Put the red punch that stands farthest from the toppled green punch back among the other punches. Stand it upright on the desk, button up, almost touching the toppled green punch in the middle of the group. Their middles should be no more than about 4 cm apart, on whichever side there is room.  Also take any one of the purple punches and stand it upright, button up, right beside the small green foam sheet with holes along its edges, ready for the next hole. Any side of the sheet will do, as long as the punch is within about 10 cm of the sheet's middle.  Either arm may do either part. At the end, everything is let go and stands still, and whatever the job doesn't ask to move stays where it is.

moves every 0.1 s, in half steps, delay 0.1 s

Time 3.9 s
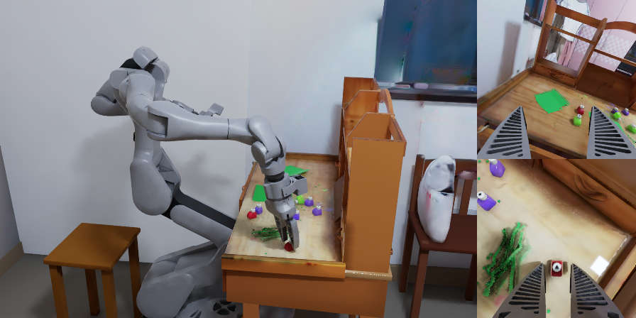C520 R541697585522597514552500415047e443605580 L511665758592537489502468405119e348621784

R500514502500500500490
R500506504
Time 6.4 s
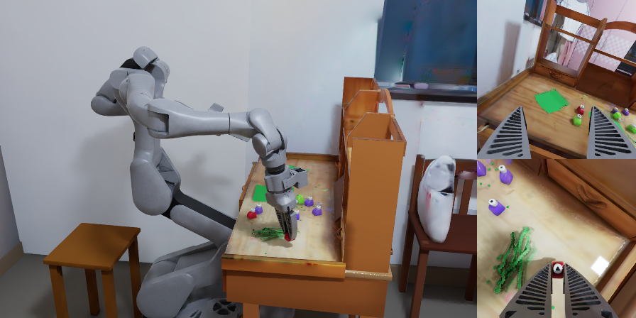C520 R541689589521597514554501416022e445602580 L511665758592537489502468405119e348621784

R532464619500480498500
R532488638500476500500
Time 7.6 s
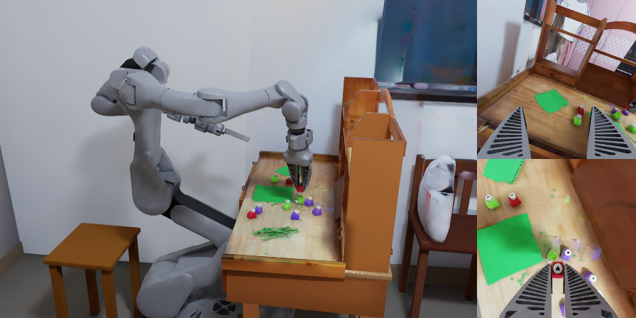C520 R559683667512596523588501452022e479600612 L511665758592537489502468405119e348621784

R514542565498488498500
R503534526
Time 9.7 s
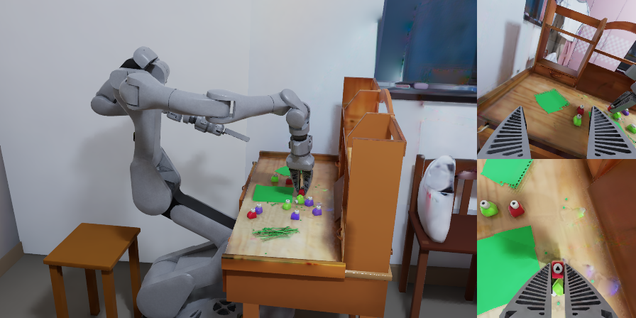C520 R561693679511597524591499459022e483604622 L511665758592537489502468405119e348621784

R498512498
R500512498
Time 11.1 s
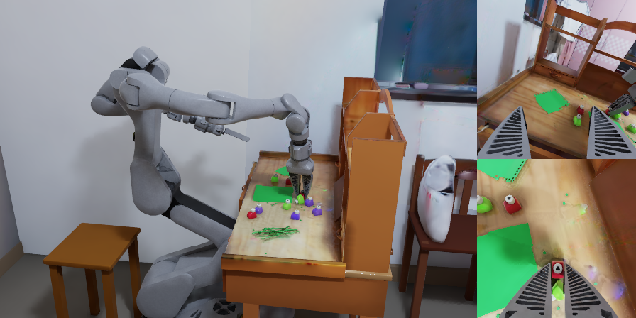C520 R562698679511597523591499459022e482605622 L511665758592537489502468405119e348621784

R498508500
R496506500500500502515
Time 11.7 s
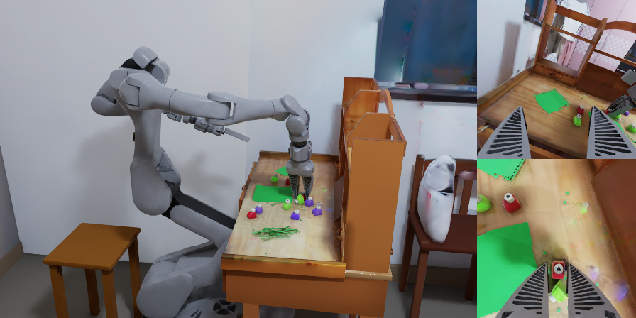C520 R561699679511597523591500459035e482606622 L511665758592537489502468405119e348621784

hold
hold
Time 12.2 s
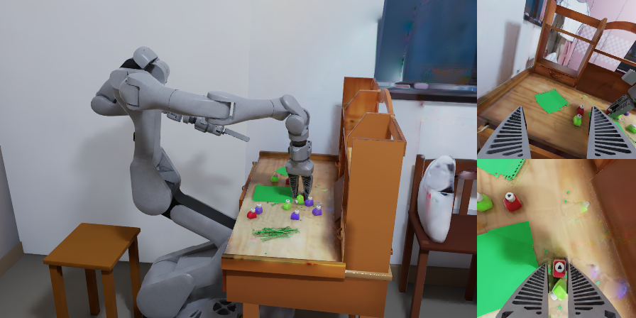C520 R561697679511597523591500459035e482604621 L511665758592537489502468405119e348621784

R461408474504502498500
R430432445506506495506
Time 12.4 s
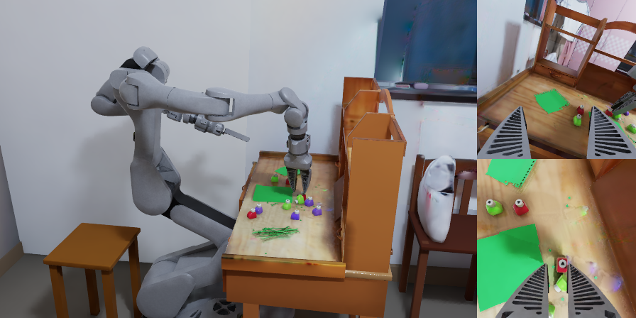C520 R558690678511596524591500458035e481601617 L511665758592537489502468405119e348621784

R404466425508508495506
R387496411506510497508
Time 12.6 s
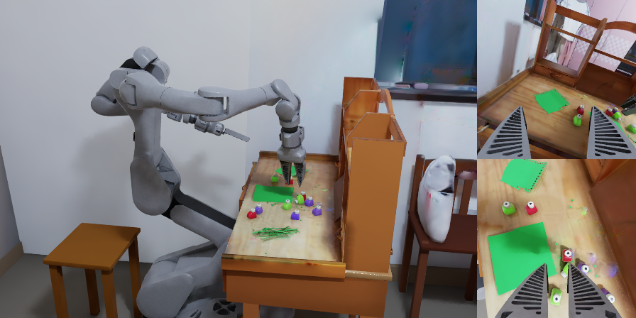C520 R550683674513595527590499457039e476599607 L511665758592537489502468405119e348621784

R385506411508510497505e384508383
R383514413508510497506e369500392
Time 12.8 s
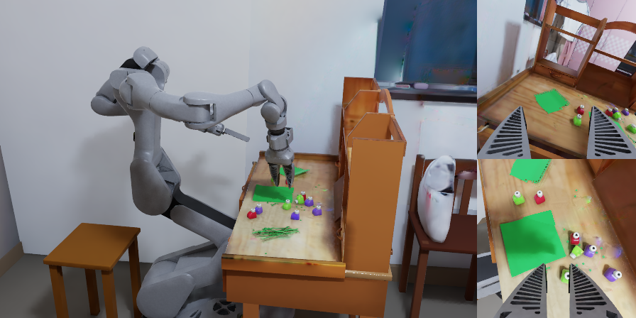C520 R539682666515595529589500454043e466601595 L511665758592537489502468405119e348621784

R389512416508510495500
R416526438506508497500
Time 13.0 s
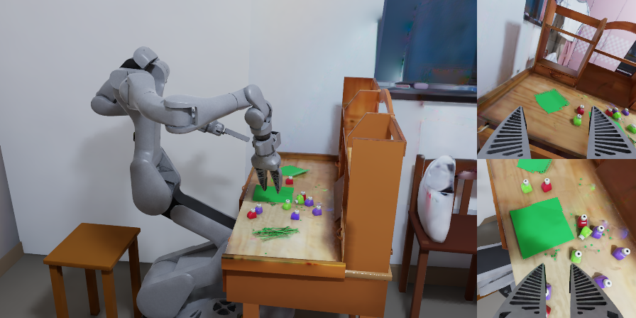C520 R527683658517594531588500452046e453601584 L511665758592537489502468405119e348621784

R446536459504506498500
R474526482
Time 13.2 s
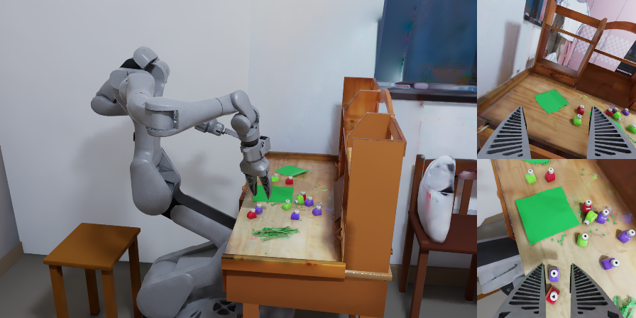C520 R520686652519593532586500450047e442601579 L511665758592537489502468405119e348621784

R489512493
hold
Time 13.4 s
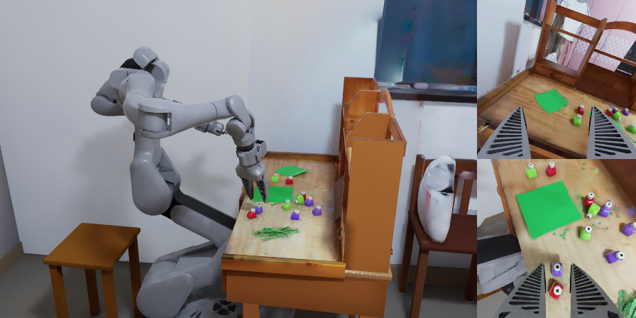C520 R518688651519593532586500449047e439602578 L511665758592537489502468405119e348621784

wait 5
R500518500
R498538500
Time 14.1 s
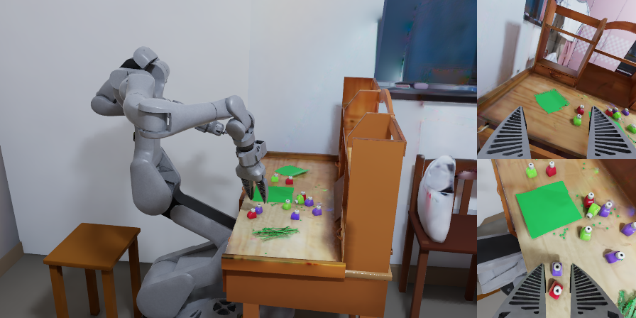C520 R518689651520593532586500449047e438602578 L511665758592537489502468405119e348621784

R498542500
R498536502
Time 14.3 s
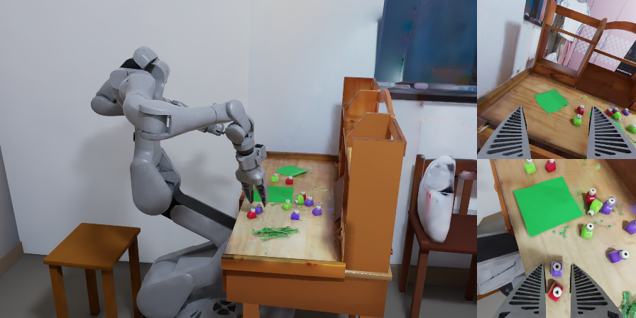C520 R518693650520593532586499449047e438604578 L511665758592537489502468405119e348621784

R500526502
R500522500
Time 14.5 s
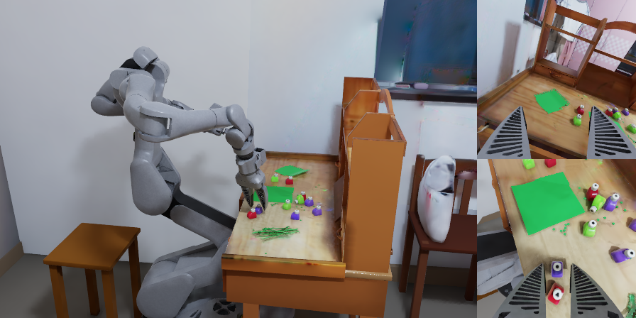C520 R518696650520593532586500449047e438605578 L511665758592537489502468405119e348621784

R500516500500502500490
R500512502500502500490
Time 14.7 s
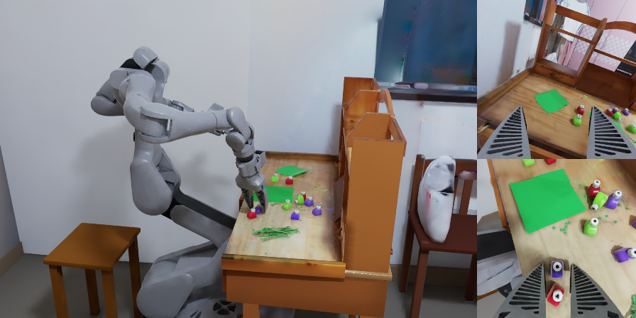C520 R518698650520593532586499449045e437605578 L511665758592537489502468405119e348621784

R496504504
R496500504
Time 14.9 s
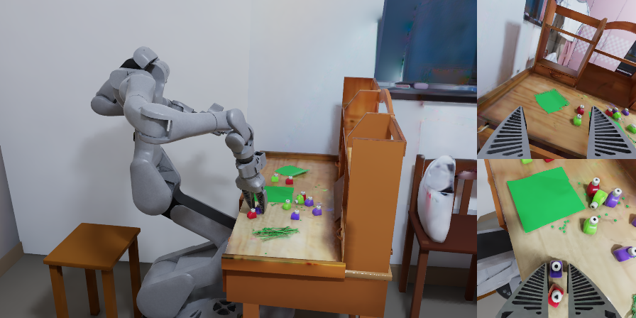C520 R518699650520593532586499448036e437606578 L511665758592537489502468405119e348621784

hold
hold
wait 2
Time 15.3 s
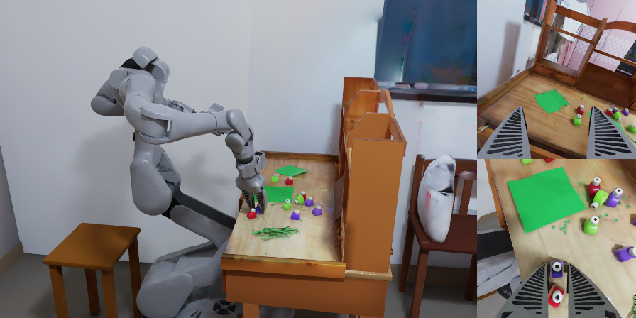C520 R518699650520593532586499448036e437606578 L511665758592537489502468405119e348621784

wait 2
R500500500500500500495
R500500500500500500495
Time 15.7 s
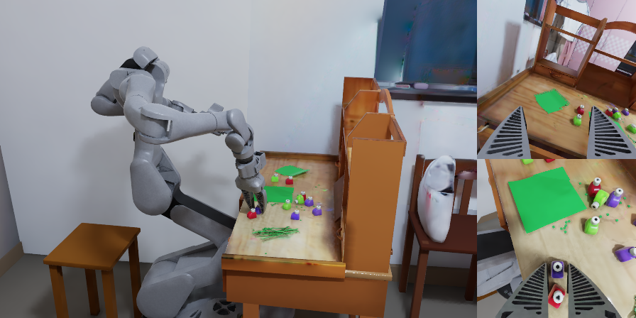C520 R518699650520593532585500448035e437606578 L511665758592537489502468405119e348621784

R500500500500500500491
R500500500500500500491
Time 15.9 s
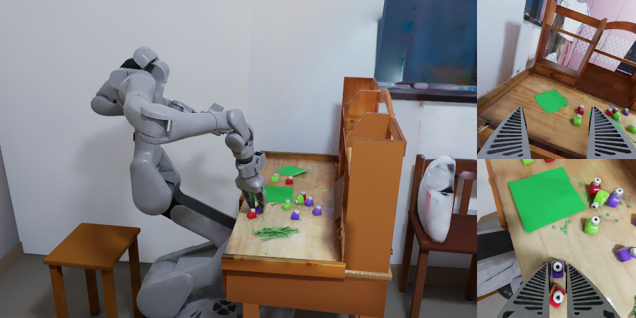C520 R517699650520593532585500448029e437606578 L511665758592537489502468405119e348621784

R500500500500500500491
R500500500500500500491
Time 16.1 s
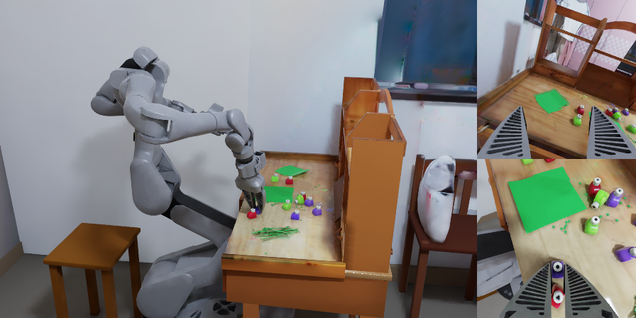C520 R517699650520593532585500448022e437606578 L511665758592537489502468405119e348621784

R500478500500500500495
R500454500500500500495
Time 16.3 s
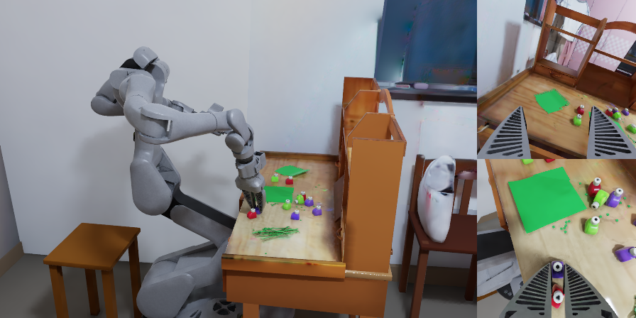C520 R517699651520593532586500448022e437606578 L511665758592537489502468405119e348621784

R514422519500498500495
R520406540500498500506
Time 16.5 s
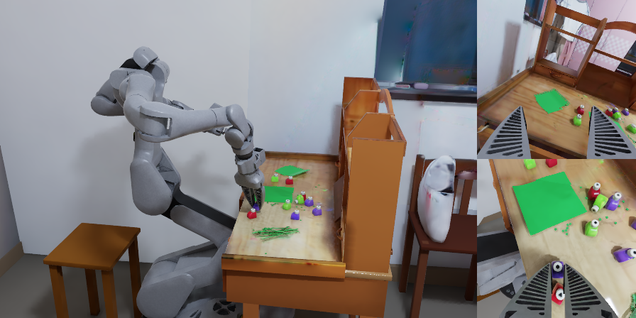C520 R517693652519593533586501448022e439604578 L511665758592537489502468405119e348621784

R532430581
R541462611498496496500
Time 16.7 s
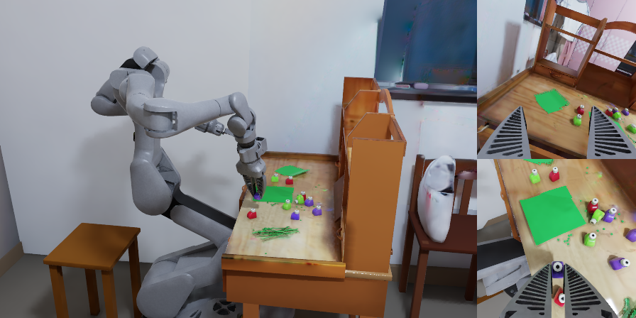C520 R519685657518593533586501449022e445602580 L511665758592537489502468405119e348621784

R541486629498492498500
R539494635500492500500
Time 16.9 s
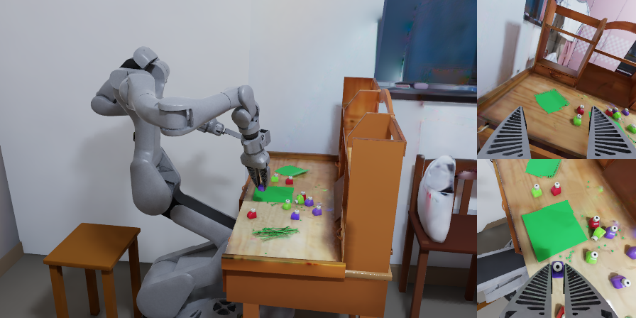C520 R523682668519593532586500449022e456602586 L511665758592537489502468405119e348621784

R536498637500492500500
R536498637500492500500e586494598
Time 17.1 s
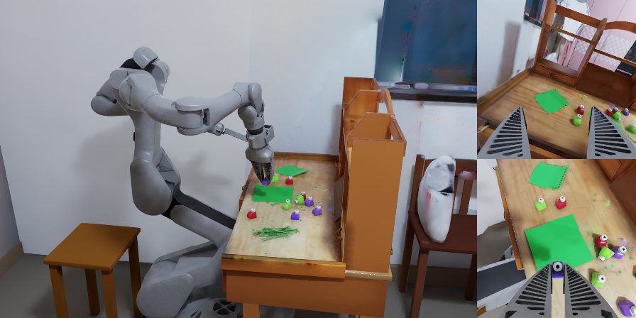C520 R527682681518593533587500451022e466604595 L511665758592537489502468405119e348621784

R536498637500494500500e576484603
R544490638502494496500
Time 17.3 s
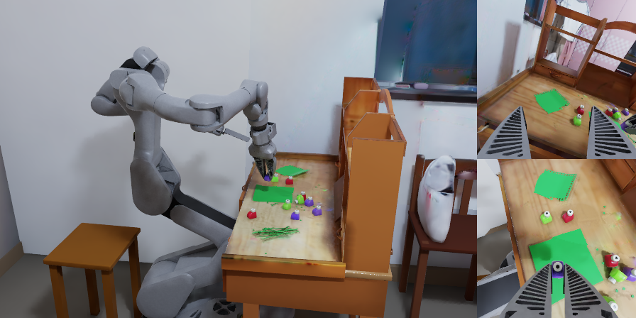C520 R530683694517593533588501453022e474604605 L511665758592537489502468405119e348621784

R542492639502492498500
R538496637500492500500
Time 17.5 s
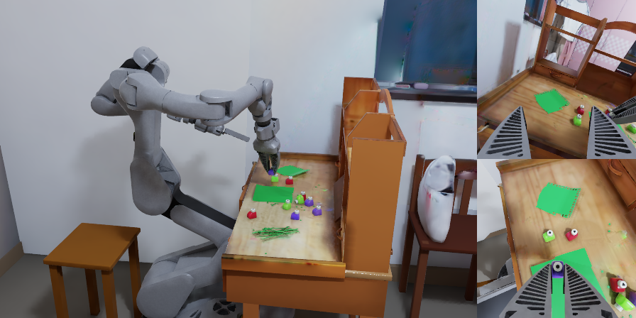C520 R534682708517593534589500455022e481602616 L511665758592537489502468405119e348621784

R538502637500494498500
R536508639
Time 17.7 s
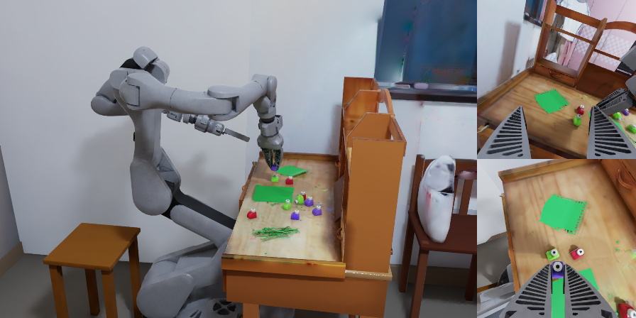C520 R538682721516593534590501456022e485602629 L511665758592537489502468405119e348621784

R526526600e512480597
R517536567500496498500e504486560
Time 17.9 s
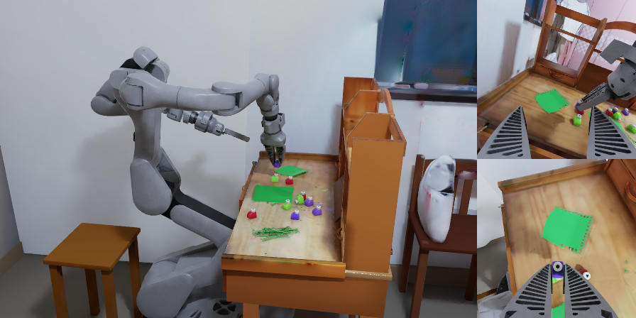C520 R541685733515593534590501457022e487601641 L511665758592537489502468405119e348621784

R515514533
R507500513
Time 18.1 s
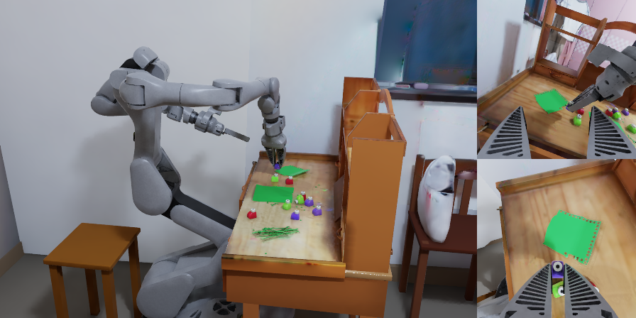C520 R542688738515593534591501458022e487600646 L511665758592537489502468405119e348621784

R506498499
R508498497
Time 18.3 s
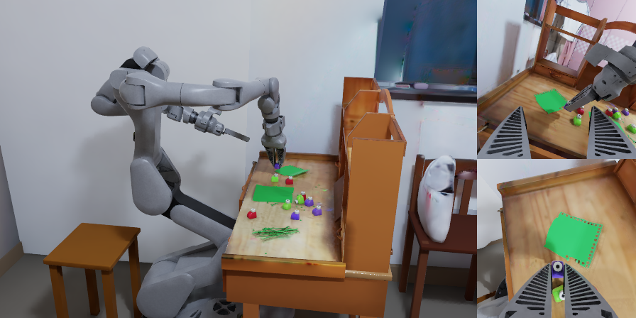C520 R542688739515593534591500458022e487600647 L511665758592537489502468405119e348621784

R508498497
R504498500
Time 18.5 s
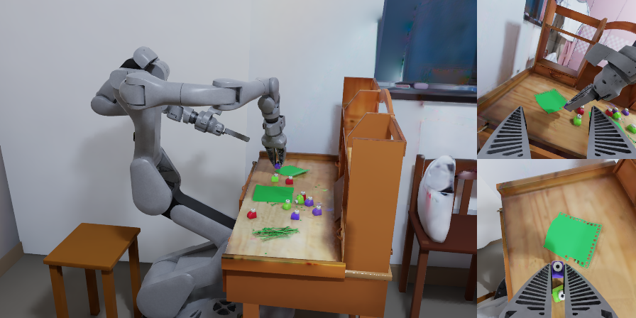C520 R542688739516593534591500458022e487600647 L511665758592537489502468405119e348621784

hold
hold
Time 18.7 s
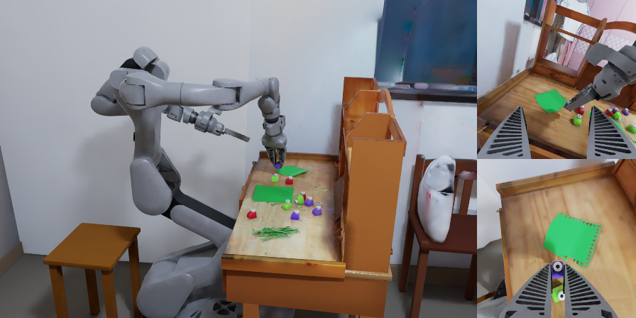C520 R542688739516593534591500458022e487600647 L511665758592537489502468405119e348621784

R502508498
R502516498
R498520498
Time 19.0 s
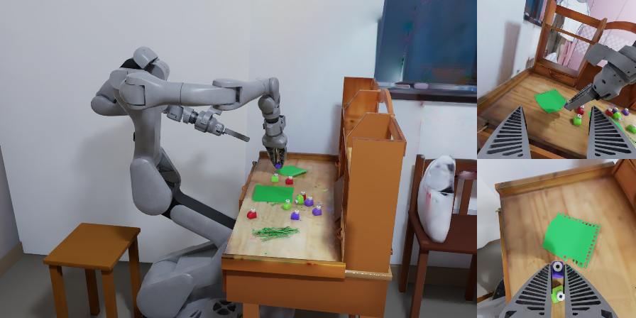C520 R543689739516593534591499458022e487600647 L511665758592537489502468405119e348621784

R496520500
R498520500e502494498
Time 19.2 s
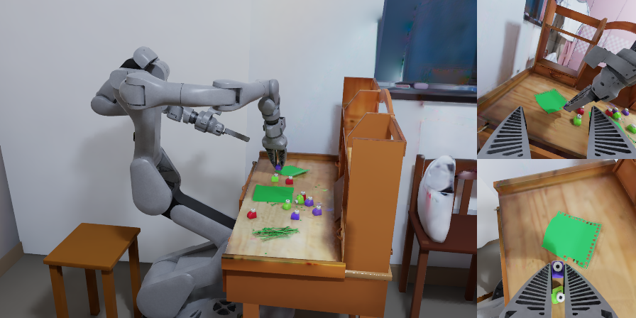C520 R543690739516593534591499458022e487600647 L511665758592537489502468405119e348621784

R498518498e502492496
R502504504
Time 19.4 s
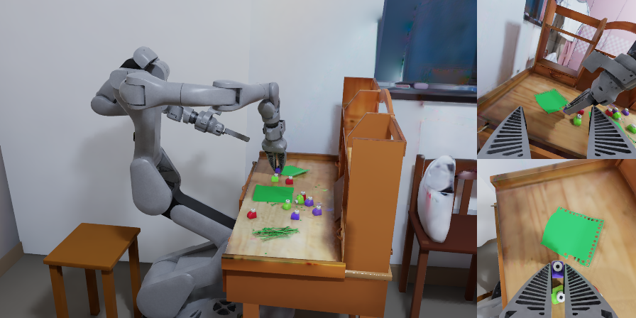C520 R543693738516593534591499458022e487600646 L511665758592537489502468405119e348621784

R498506504
R496508502
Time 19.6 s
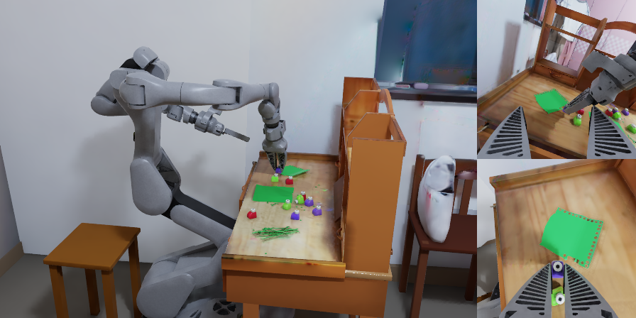C520 R543693738516593534591499458022e487600646 L511665758592537489502468405119e348621784

R496512500
R496512500
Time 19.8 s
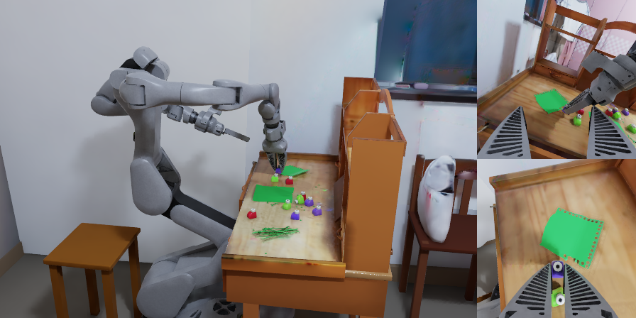C520 R543694739516593534591499458022e487600646 L511665758592537489502468405119e348621784

R496510500
R498510500
